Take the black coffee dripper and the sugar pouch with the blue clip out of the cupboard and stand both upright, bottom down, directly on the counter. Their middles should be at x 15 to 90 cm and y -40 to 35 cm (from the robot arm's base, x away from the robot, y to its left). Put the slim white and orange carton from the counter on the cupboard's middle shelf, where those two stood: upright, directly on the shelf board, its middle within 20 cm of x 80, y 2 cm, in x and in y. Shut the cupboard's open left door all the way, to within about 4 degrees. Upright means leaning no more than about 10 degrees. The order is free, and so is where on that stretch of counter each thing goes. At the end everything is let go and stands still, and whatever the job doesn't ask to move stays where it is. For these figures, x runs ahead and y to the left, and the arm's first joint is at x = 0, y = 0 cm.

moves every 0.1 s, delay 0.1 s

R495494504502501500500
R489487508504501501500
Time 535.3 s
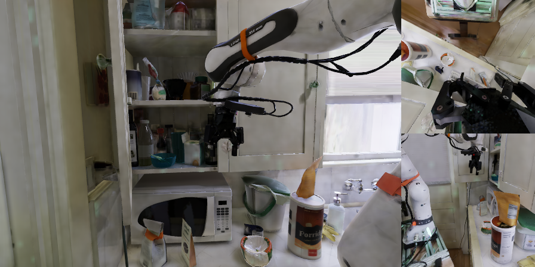C505 R518539410494599490414490449088e582469313

R476471519510503502500
R463457528515505503500
R454446535519506504500
R450441540521507504500
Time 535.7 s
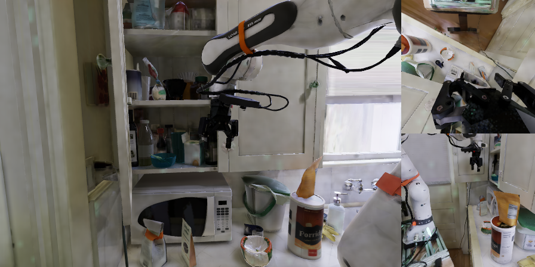C505 R512531414491600500414492450088e582469313

R449439542521507503500
R449439544521508503500
R448439545521508504500
R447440546521508504500
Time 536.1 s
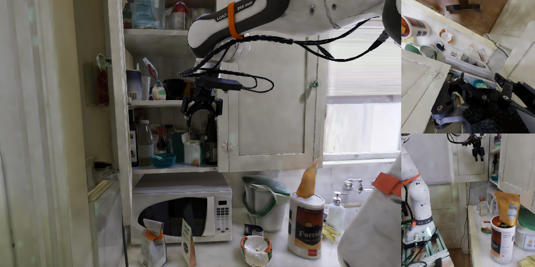C505 R495510426486596525411498455088e577469316

R447440546521508504500
R447439547521507504500
R446439547521507505500
R446438547521507505500
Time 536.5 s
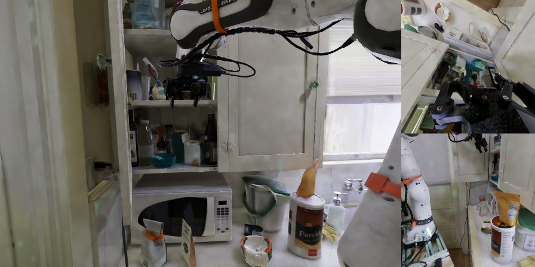C505 R481494436484588545408503460088e572469322

R446439547520508505495
R446439547520507506495
R450446543517506506500
R456453539515505505500
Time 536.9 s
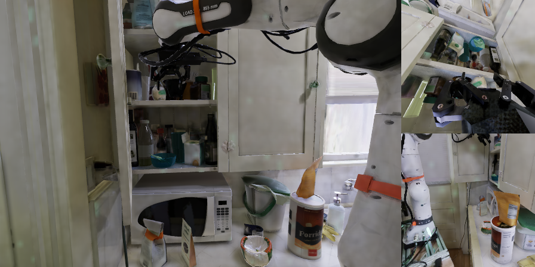C505 R465473448483574565405507468083e562471333

R466466531511504504500
R475476524508504503500
R485486515504503502500
R492493509501502501500
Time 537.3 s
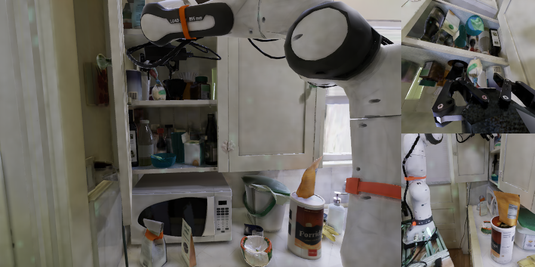C505 R456465455482566573404506471083e555474341

R497497504
R500499502
hold
R501502500
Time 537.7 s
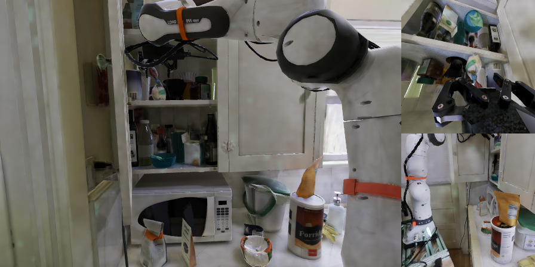C505 R456463456481565573404505471083e553475343

R501502500
R500502500
hold
hold
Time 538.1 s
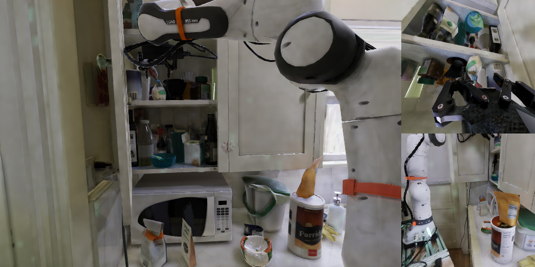C505 R456464456483566573404506472083e553476344

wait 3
R499506507
R498512515500501500500
R496520526
R494525536501502500500
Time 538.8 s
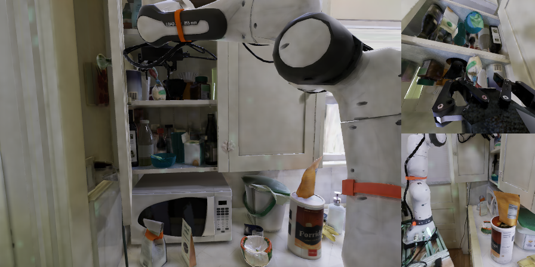C505 R455467458484567573404506473083e551477346

R492527542
R490527545
R491521539
R493515532502500502500
